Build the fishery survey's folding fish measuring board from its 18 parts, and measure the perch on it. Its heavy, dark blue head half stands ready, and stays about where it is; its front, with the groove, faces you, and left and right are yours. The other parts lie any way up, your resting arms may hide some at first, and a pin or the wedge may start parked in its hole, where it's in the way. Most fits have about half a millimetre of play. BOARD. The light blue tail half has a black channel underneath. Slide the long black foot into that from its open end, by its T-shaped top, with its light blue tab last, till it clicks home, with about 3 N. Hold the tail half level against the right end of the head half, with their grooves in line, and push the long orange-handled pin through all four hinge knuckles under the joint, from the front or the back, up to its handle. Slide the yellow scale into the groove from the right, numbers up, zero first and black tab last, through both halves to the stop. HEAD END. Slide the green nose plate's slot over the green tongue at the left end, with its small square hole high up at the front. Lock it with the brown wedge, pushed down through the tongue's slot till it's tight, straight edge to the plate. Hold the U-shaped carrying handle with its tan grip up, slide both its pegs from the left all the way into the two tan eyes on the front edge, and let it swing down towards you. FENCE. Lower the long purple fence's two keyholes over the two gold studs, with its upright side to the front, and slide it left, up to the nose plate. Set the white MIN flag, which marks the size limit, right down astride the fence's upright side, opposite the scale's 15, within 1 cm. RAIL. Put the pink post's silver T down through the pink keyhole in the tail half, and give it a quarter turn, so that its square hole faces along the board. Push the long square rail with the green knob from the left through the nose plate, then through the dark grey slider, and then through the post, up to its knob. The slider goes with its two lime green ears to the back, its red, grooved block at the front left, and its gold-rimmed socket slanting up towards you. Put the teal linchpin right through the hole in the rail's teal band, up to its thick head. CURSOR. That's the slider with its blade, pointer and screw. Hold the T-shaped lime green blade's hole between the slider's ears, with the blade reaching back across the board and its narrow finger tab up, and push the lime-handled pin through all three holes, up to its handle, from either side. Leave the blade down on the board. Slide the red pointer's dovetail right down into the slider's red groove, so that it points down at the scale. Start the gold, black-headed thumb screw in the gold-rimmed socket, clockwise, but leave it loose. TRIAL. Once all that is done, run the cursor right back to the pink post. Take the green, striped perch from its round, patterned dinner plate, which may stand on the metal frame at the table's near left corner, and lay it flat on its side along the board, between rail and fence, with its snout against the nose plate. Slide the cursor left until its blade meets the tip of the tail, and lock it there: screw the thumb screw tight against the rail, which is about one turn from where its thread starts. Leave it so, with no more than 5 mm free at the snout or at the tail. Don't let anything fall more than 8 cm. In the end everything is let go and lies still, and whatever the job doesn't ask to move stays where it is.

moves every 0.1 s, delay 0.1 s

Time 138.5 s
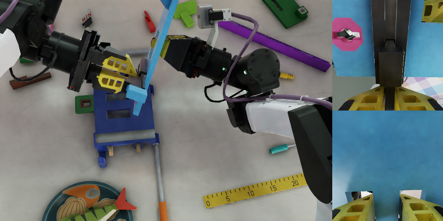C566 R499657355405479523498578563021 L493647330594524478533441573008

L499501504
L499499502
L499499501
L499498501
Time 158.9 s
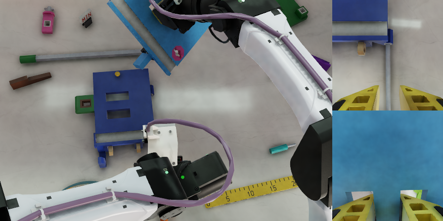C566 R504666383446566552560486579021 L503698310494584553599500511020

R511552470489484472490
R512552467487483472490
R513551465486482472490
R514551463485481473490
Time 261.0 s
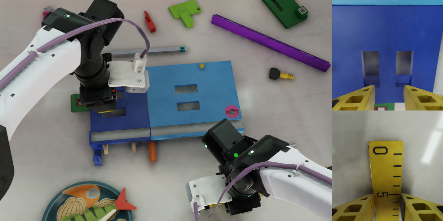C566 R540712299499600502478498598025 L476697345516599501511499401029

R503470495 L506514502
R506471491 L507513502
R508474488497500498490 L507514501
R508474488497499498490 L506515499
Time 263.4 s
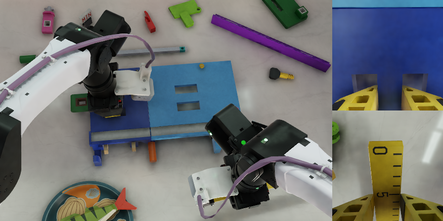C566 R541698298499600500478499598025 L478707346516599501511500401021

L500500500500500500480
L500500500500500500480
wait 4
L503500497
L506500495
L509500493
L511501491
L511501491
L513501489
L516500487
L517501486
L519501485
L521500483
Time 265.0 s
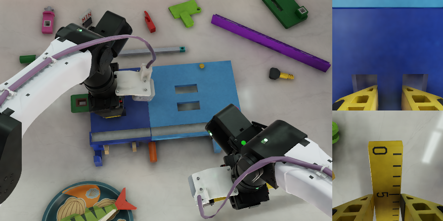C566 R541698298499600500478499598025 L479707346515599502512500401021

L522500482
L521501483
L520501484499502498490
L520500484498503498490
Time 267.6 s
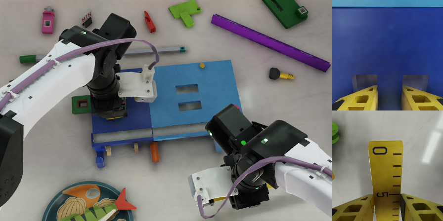C566 R541698298499600501478499598025 L479707345513599504514502401021

L520500484
L519500485
L518500485
L518500486499502498490
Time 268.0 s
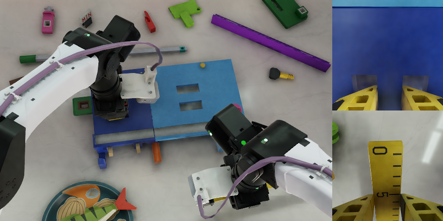C566 R541698298499600501478499598025 L480707345511599505515503401021

L518500486499502497490
L518500485499502497490
L518500486499502497490
L518500486498502497490
L518500486498502497490
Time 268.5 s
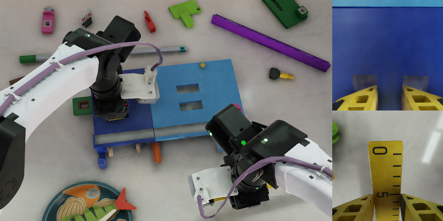C566 R541698298499600501478499598025 L480707345511599505515503401021

L518500486498502497490
L518500486498502497490
L518500486498502497490
L518500486498502497490
L518500486498502497490
L500500500500500500490
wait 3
R502492507
R504485514500501500490
R508482527
R510482536500501499490
R511489532498500498490
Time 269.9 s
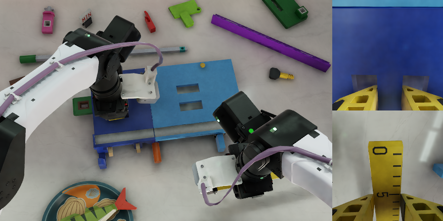C566 R542694305497600504482496598025 L480707345511599505515503401021

R514496530496499497490
R517499530496498497490
R520500535496498498490
R523503535497498498490
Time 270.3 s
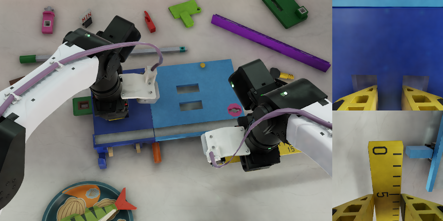C566 R547693316498600504485496599025 L480707345511599505515503401021

R524506534497498498490
R524508532497497499490
R525512532497497499490
R526514532498497499490
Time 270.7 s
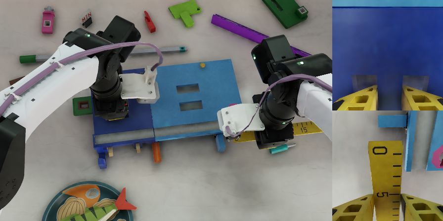C566 R555694328499600502488498599025 L480707345511599505515503401021

R524515530499497500490
R515511523
R511512520501497500490
R508514518
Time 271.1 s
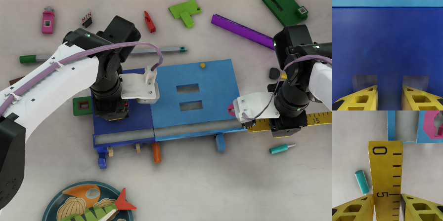C566 R564698334499600500488500599025 L480707345511599505515503401021

R509516518
R509516518
R506512516
R499508512
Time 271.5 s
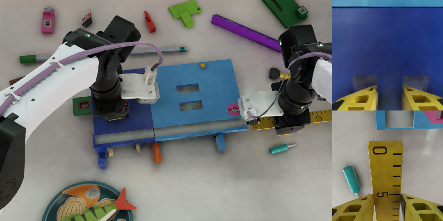C566 R567702337499600500488500599025 L480707345511599505515503401021

R494505510
R490504508
R488505507
R487505506
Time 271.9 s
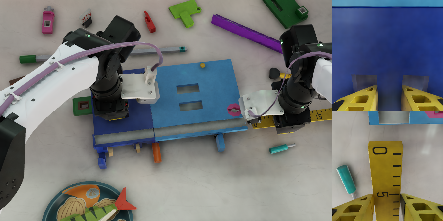C566 R567703338499600501487499599025 L480707345511599505515503401021

R486505506
R488505505
R491505505
R493505505
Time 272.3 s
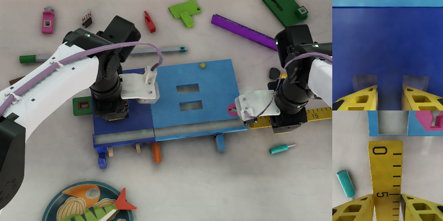C566 R565703338499600501486499599025 L480707345511599505515503401021

R493505505
R493505505
R494504505
R496501505
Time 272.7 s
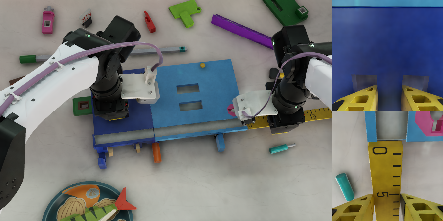C566 R564704338500600500486500599025 L480707345511599505515503401021

R497500503
R497499502
hold
hold
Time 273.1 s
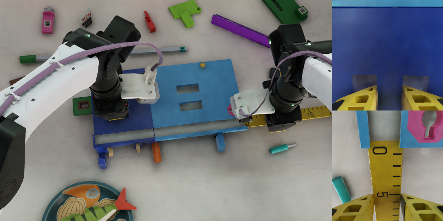C566 R563704339500600501486499599025 L480707345511599505515503401021

hold
R499500499
R496499498500501499490
R496499499
R497499499
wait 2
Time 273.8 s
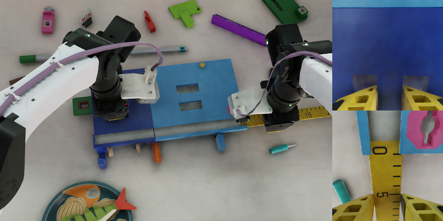C566 R562704339499600501487499599025 L480707345511599505515503401021

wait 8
R497499499500499500508
R493499499
R494499499
R493499499
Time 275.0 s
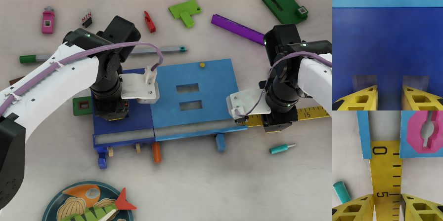C566 R561704339500600501486499599026 L480707345511599505515503401021

R494499499
R494499499
R492500499
R492499499
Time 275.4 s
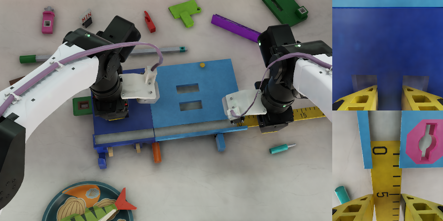C566 R559704339500600501486499599026 L480707345511599505515503401021

R493499499
R496500500
hold
hold
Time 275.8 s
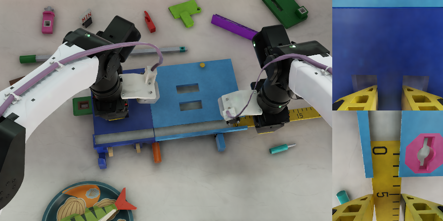C566 R557704338500600501486499599026 L480707345511599505515503401021

hold
R499500500500500501514
R499500500500500501513
R499500500499500501507
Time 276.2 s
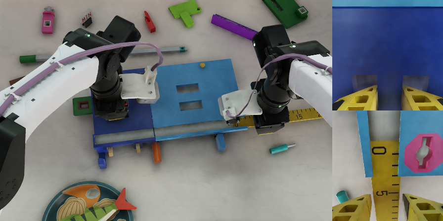C566 R557704338500600502486498599035 L480707345511599505515503401021

hold
hold
R500502496
R509504497498500500509
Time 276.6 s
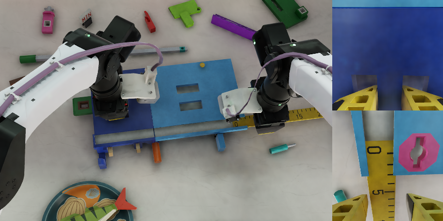C566 R557703339499600503486497599038 L480707345511599505515503401021

R518505499498501500509
R530507500498500500505
R536508501
R532508500
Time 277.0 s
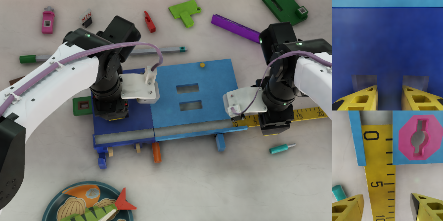C566 R561704340500600502488498599046 L480707345511599505515503401021

R525508499
R520508499499497500500
R519509499
R518508499
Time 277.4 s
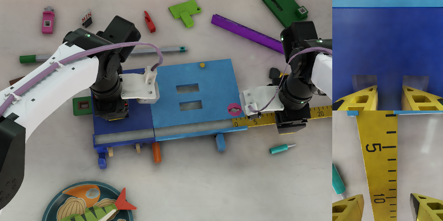C566 R569704341500600501488499599046 L480707345511599505515503401021

R515508500
R513507500
R513507500
R513507501
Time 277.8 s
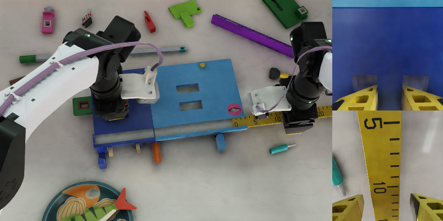C566 R573705341500600500488500599046 L480707345511599505515503401021

R514507501
R511507501
R508505501
R506505500
